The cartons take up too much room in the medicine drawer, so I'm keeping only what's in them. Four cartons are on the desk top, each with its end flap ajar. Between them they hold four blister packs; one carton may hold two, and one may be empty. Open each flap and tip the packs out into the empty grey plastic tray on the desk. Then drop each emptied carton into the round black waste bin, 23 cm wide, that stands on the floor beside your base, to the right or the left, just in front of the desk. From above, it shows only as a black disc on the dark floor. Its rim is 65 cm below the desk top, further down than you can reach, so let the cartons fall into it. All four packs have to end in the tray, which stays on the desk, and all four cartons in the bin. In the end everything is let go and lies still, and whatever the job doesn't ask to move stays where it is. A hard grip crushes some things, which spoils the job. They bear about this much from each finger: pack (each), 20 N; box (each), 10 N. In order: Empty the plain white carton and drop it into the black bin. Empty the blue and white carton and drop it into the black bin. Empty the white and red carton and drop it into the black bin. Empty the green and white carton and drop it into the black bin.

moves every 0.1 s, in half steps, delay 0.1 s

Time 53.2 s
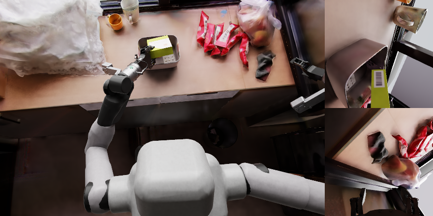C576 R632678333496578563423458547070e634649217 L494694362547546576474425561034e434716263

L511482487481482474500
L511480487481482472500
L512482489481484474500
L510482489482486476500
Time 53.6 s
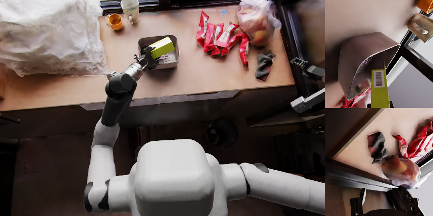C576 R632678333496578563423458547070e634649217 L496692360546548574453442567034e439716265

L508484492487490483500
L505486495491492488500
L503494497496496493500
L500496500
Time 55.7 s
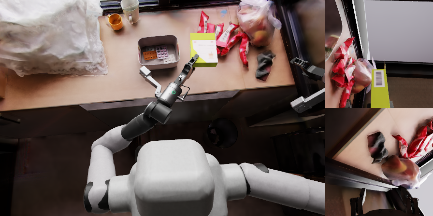C576 R632678333496578563423458547070e634649217 L542681342563501578506400496034e437717263

L579520453542520527500
L579520453542522527500
L577522454542522527500
L575522454544522526500
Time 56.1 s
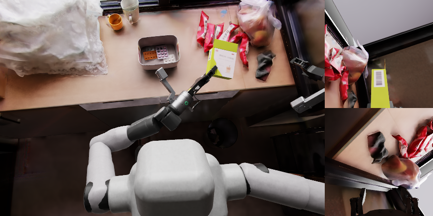C576 R632678333496578563423458547070e634649217 L556682333573491567519408466034e437715266

L575524452542522527500
L572522451542522527500
L572520451544522526500
L572522451543522524500
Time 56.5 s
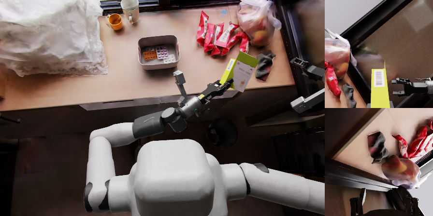C576 R632678333496578563423458547070e634649217 L573687321586486548527432432034e439710273

L572522451543522524500
L570522451545522524500
L570522449545522524500
L572524449543522524500
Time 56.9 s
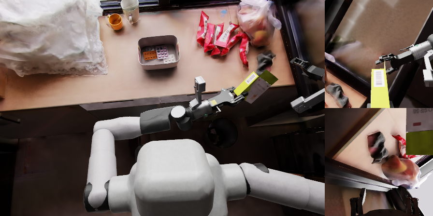C576 R632678333496578563423458547070e634649217 L586690312594488531524458412034e445704280

L570522451543522522500
L565520457541520523500
L555518465534516518500
L546512470528514514500
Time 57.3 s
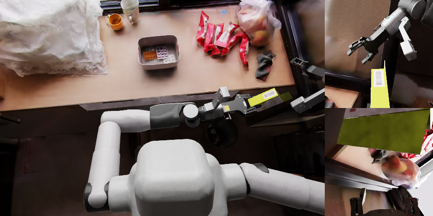C576 R632678333496578563423458547070e634649217 L599694302599496515514488402034e453697286

L532512480521508511500
L523506486515506509500
L511504495507504504523
L502500501502500501523
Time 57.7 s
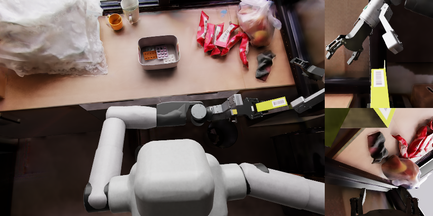C576 R632678333496578563423458547070e634649217 L604695298600500509509499400048e458693288

L499502504500498500515
hold
hold
hold
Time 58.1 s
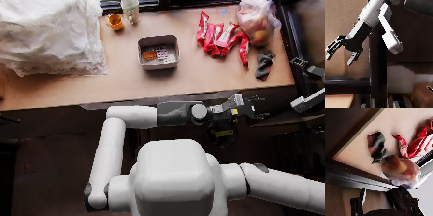C576 R632678333496578563423458547070e634649217 L604695299600500510510499400056e458693289

hold
hold
hold
L476494502500500500515
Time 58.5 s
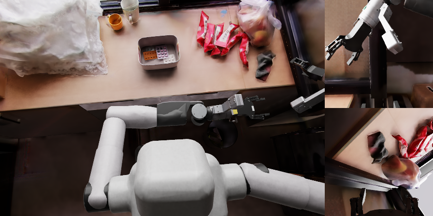C576 R632678333496578563423458547070e634649217 L604695299600500510510499400056e456692289

L451486502500500500515
L421474506500500500509
L403466506
L393462509
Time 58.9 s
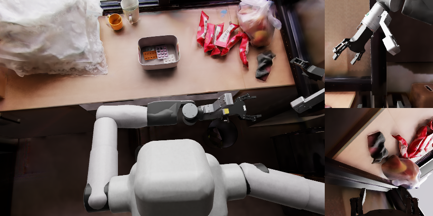C576 R632678333496578563423458547070e634649217 L590691299600500509509499400070e444690288

L392462507
L403464506e404484471
L413470506e415486466
L435476504
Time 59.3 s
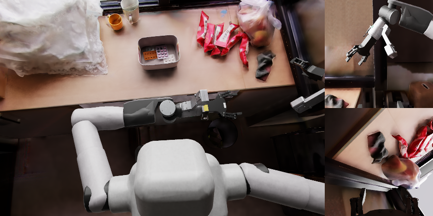C576 R632678333496578563423458547070e634649217 L568684300600500509509499400070e424686284

L455484503
L478490502
L492494502
L500496500
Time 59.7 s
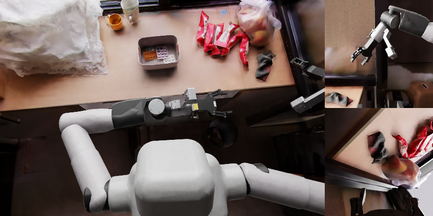C576 R632678333496578563423458547070e634649217 L564683301600500510510499400070e419685281

L500496498
hold
hold
hold
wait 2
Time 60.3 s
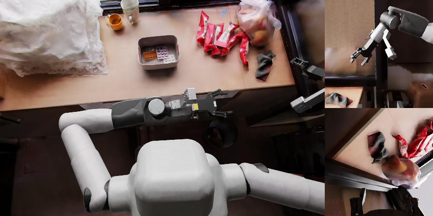C576 R632678333496578563423458547070e634649217 L564683300600500510510499400070e419685281

hold
hold
hold
hold
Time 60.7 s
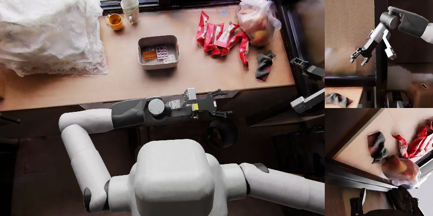C576 R632678333496578563423458547070e634649217 L564683300600500510510499400070e418685281

hold
hold
hold
hold
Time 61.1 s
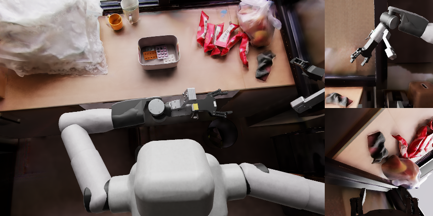C576 R632678333496578563423458547070e634649217 L564683300600500510510499400070e418685281

hold
hold
hold
hold
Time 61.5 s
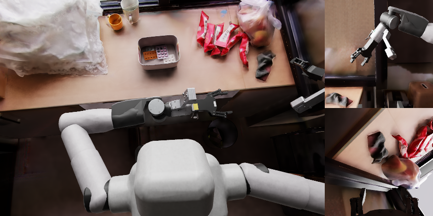C576 R632678333496578563423458547070e634649217 L564683300600500510510499400070e418685281

done
